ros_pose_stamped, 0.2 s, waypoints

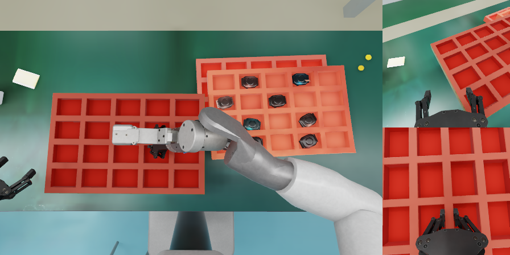R 319 114 126, 0 55 -84, 100 0 0, 17. L 251 436 198, 74 -30 -60, -38 -93 0, 72. Camera 293 -3 735, 11 0 -99, 1 -100 0
right_pose: {position: {x: 0.3194, y: 0.1140, z: 0.1259}, orientation: {x: -0.678, y: -0.678, z: -0.200, w: 0.203}}
right_gripper: {position: 0.0174}
left_pose: {position: {x: 0.2510, y: 0.4357, z: 0.1976}, orientation: {x: 0.877, y: -0.172, z: 0.440, w: 0.086}}
left_gripper: {position: 0.0724}

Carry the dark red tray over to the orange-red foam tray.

right_pose: {position: {x: 0.3347, y: 0.0792, z: 0.1259}, orientation: {x: -0.681, y: -0.675, z: -0.203, w: 0.198}}
right_gripper: {position: 0.0000}
